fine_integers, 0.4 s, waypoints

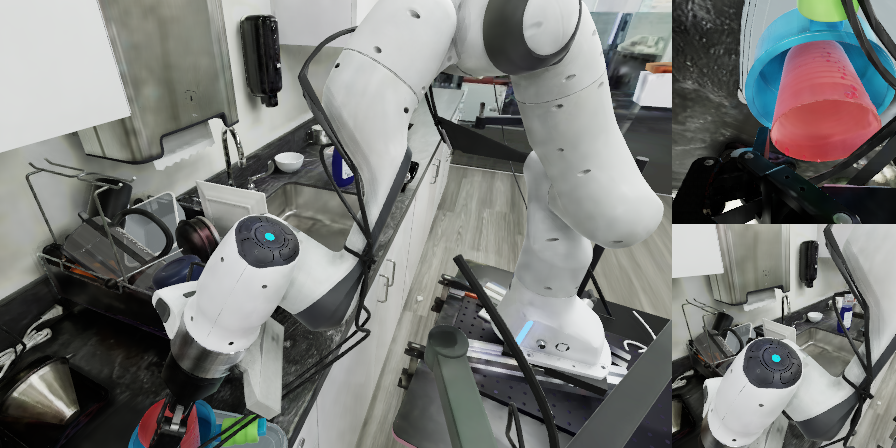R 441 542 240, 41 29 -86, -55 83 2, 88. Camera 94 670 741, 42 -74 -53, -87 -49 0
44085,54175,24027,-7530,25222,2309,8779

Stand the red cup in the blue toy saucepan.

43643,53419,34184,-7526,25204,2082,8800
